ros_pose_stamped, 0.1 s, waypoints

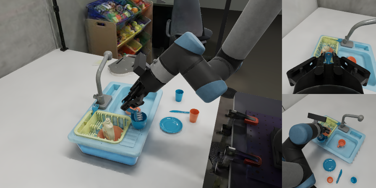R 540 56 207, 62 23 -75, 34 -94 0, 25. Camera 282 541 642, 31 -75 -59, -92 -39 0
pose: {position: {x: 0.5402, y: 0.0565, z: 0.2071}, orientation: {x: -0.921, y: -0.163, z: -0.349, w: 0.062}}
gripper: {position: 0.0250}

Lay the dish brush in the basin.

pose: {position: {x: 0.5406, y: 0.0544, z: 0.2457}, orientation: {x: -0.919, y: -0.164, z: -0.353, w: 0.063}}
gripper: {position: 0.0000}
